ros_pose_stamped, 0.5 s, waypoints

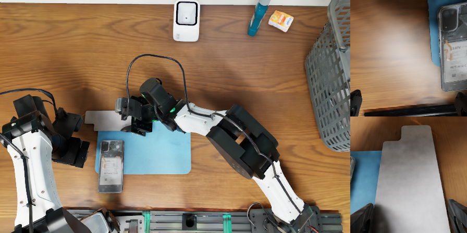R 329 209 16, 3 82 -58, 100 -5 -1, 68. L 203 342 121, -1 -1 -100, -24 -97 1, 84. Camera 41 60 919, 31 -1 -95, -5 -100 0
right_pose: {position: {x: 0.3293, y: 0.2085, z: 0.0157}, orientation: {x: -0.645, y: -0.611, z: -0.329, w: 0.320}}
right_gripper: {position: 0.0681}
left_pose: {position: {x: 0.2027, y: 0.3422, z: 0.1211}, orientation: {x: 0.993, y: -0.121, z: -0.007, w: 0.006}}
left_gripper: {position: 0.0842}

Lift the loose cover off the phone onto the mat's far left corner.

right_pose: {position: {x: 0.3298, y: 0.2084, z: 0.0145}, orientation: {x: -0.649, y: -0.607, z: -0.331, w: 0.317}}
right_gripper: {position: 0.0835}
left_pose: {position: {x: 0.2027, y: 0.3422, z: 0.1210}, orientation: {x: 0.993, y: -0.118, z: -0.007, w: 0.002}}
left_gripper: {position: 0.0834}
